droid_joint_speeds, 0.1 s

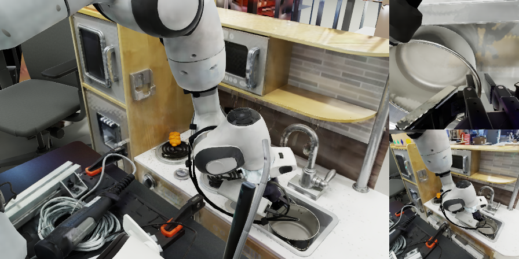R joints -5 70 -1 -98 37 189 -44, 629 -140 -20, 32 -13 -94, 1 99 -14, 18. Camera -10 -490 650, 60 62 -51, 72 -70 0

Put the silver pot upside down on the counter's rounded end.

[0.00, 0.00, 0.00, 0.00, 0.00, 0.00, 0.00, 1.00]
